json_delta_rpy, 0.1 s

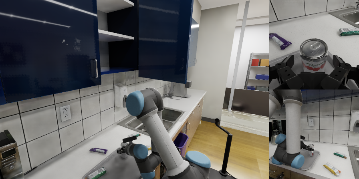R 485 -4 80, 76 -41 -50, -48 -88 0, 85. Camera -75 666 727, 56 -80 -23, -82 -57 0

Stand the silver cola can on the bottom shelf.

{"arm": {"position": {"x": 0.8, "y": -0.6, "z": -0.8}}}
